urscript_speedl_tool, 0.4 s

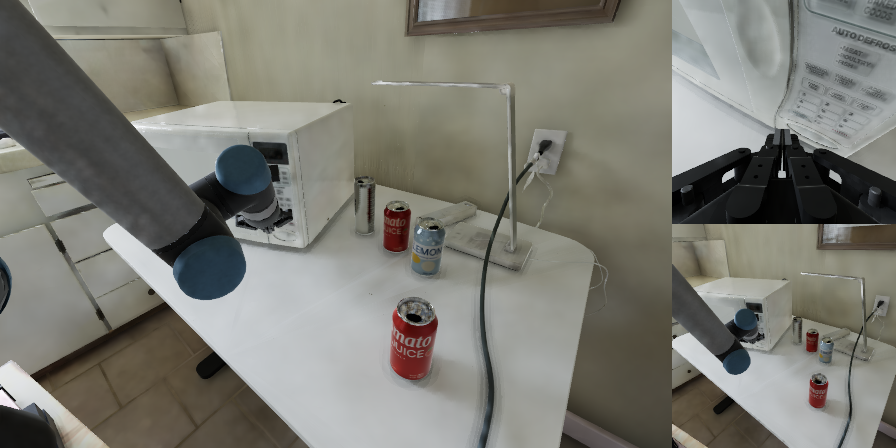R -179 362 625, -11 75 66, 99 1 16, 1. Camera 455, -2 50 87, 100 5 0

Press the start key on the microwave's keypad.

speedl(in_tool([0.006, 0.004, 0.008, 0.00, 0.00, 0.00]), a=5)
rq_move(255)
